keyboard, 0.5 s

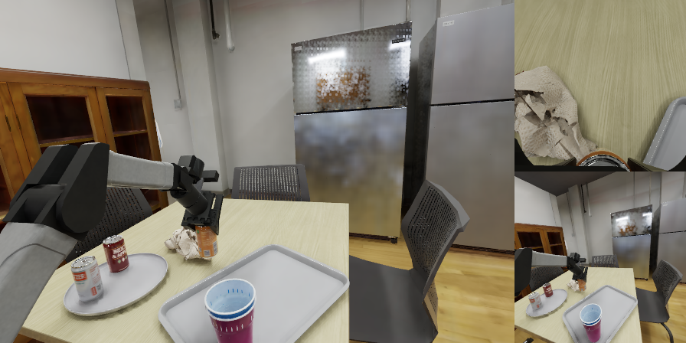R -178 337 699, 18 72 67, 97 0 -25, 55. Camera 452, -2 23 97, 100 8 0

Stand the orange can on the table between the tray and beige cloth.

> d14 f26 w7 e1 x10
